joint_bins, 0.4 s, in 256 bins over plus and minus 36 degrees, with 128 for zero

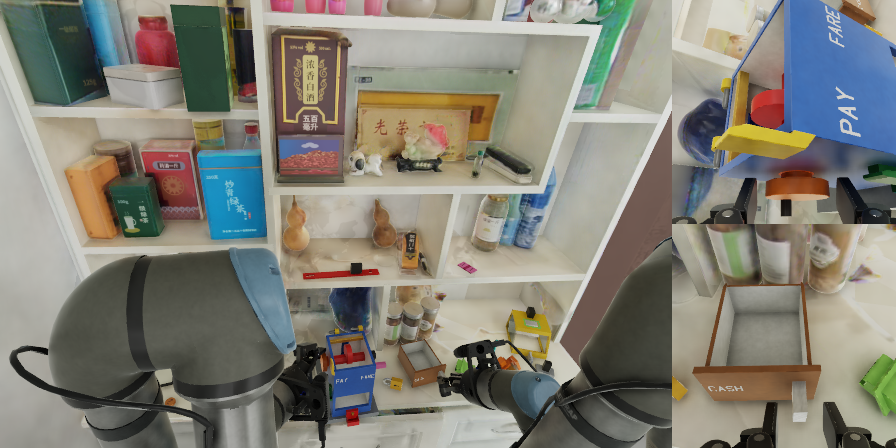R joints -58 -109 -156 35 77 15, 461 -244 49, 68 14 -72, 20 -98 0, 33. L joints -83 -117 -154 61 55 90, 459 70 132, 76 -51 -41, -51 -6 -86, 56. Camera -95 108 817, 86 -9 -50, -8 -100 3

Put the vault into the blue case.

127 123 130 131 129 127 98 128 128 128 128 128 128 164
